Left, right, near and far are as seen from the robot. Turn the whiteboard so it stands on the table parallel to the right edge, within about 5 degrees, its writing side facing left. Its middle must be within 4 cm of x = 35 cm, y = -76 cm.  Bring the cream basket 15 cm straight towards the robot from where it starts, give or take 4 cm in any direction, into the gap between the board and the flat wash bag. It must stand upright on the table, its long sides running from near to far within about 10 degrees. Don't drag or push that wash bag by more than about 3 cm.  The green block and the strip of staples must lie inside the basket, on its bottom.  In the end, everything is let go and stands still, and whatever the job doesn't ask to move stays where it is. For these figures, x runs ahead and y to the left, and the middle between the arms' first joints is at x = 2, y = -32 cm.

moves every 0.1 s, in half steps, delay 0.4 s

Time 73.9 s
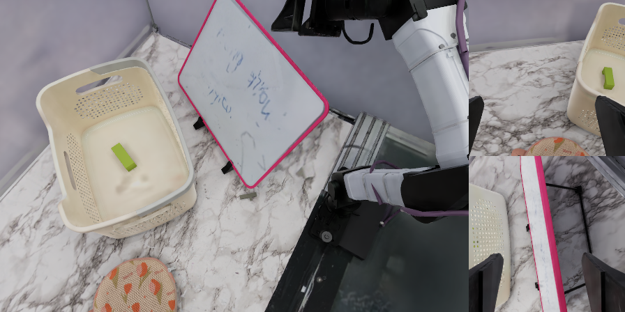C566 R527613366443557559582546535066 L437597228431507572571487570092

R491502509507484514500
R491502509505484513500
R494504508505486513500
R490498506507486512500
R487494505508486511500
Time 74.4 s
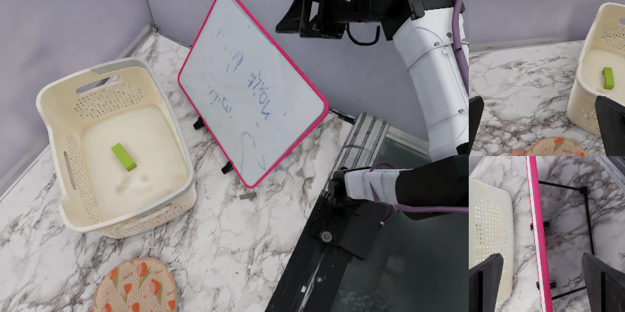C566 R529615368438555556578550538066 L437597228431507572571487570092

R486490502509486509500
R488488503509488509500
R488488503509488509500
R488488503507490508500
R488490501506490507500
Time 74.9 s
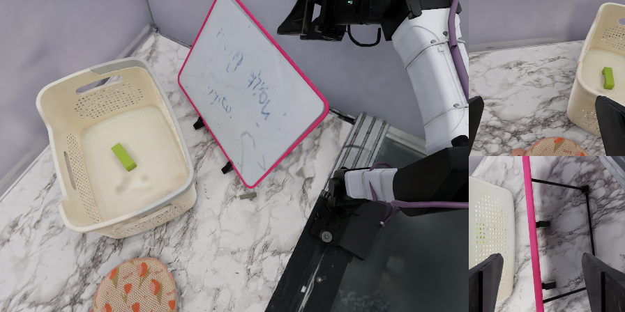C566 R530617368436554554576552538066 L437597228431507572571487570092

R491494500504492506500
R494498499503496504500
hold
hold
hold
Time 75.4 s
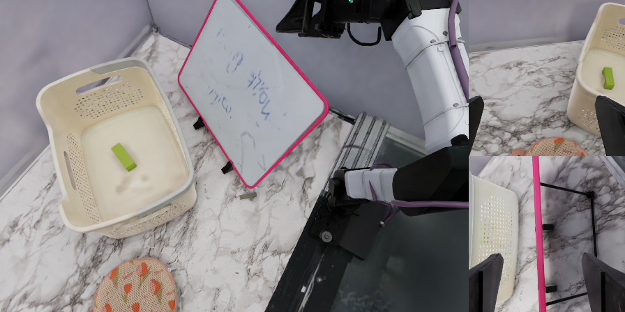C566 R528615369432551553573553543066 L437597228431507572571487570092

hold
R481522498498500499493
R463546498498500499493
R463548498498502499494
R463544502500504500492
R468530511506508501492
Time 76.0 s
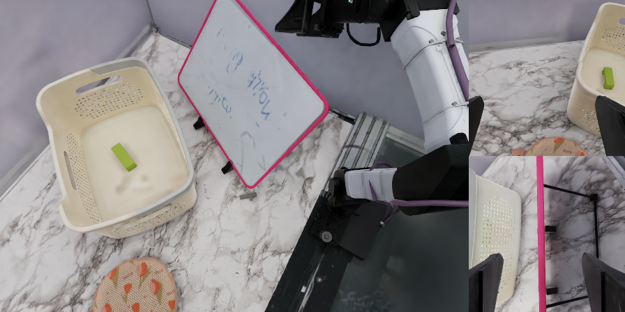C566 R528616369431549553572553544066 L437597228431507572571487570092

R472524511509510500492
R477520511507510499500
R490502513506510501460
R499492515508510502460
R503490512506510501461
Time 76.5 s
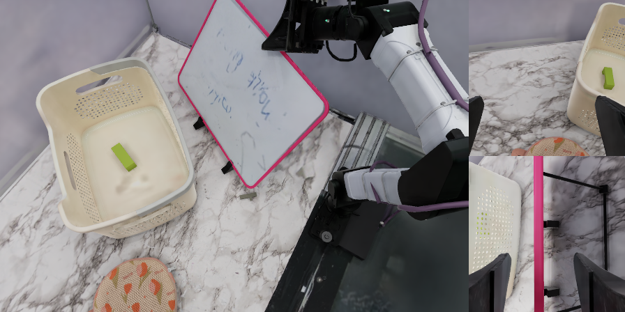C566 R520627367429551548570555545053 L437597228431507572571487570092

R503492508504508500486
R505494504503508499493
R506494505505506498493
R506494505506506496493
R506480507510504494493
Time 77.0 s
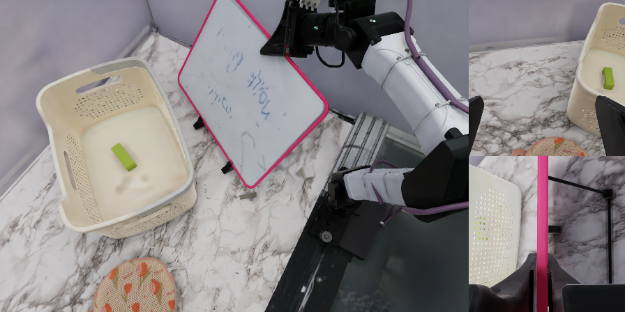C566 R517630368429550549570555546007 L437597228431507572571487570092

R504466506511502490493
R501444507517496484493
R498422508519492478493
R495416511520482481493
R487420509518472486493
